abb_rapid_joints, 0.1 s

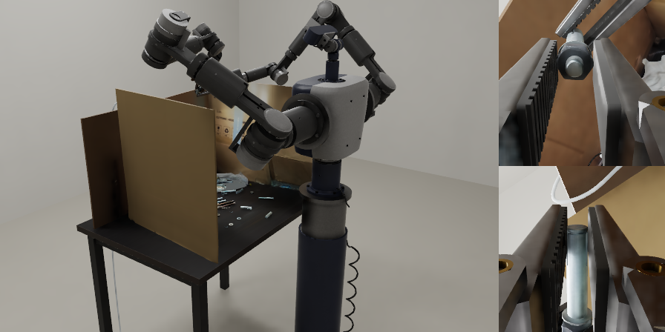R joints 42 83 107 101 112 45 -36, 596 -17 477, 51 83 -23, -56 12 -82, 10. L joints 144 -71 5 96 -81 -53 159, 555 24 509, 68 -50 -53, -73 -50 -47, 17. Camera -712 1445 870, 55 -76 -34, -81 -59 0
T_ROB_R: MoveAbsJ [42.0,83.4,107.4,101.1,112.4,45.2,-35.6], vmax, fine, tool0;
T_ROB_R: g_MoveTo 9.9;
T_ROB_L: MoveAbsJ [144.0,-71.4,4.5,95.6,-80.6,-53.1,158.9], vmax, fine, tool0;
T_ROB_L: g_MoveTo 16.8;

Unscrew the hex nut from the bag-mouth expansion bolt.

T_ROB_R: MoveAbsJ [42.0,83.5,107.3,101.1,112.6,45.1,-35.4], vmax, fine, tool0;
T_ROB_R: g_MoveTo 0.0;
T_ROB_L: MoveAbsJ [144.5,-70.9,4.1,95.9,-80.2,-53.3,148.0], vmax, fine, tool0;
T_ROB_L: g_MoveTo 5.2;
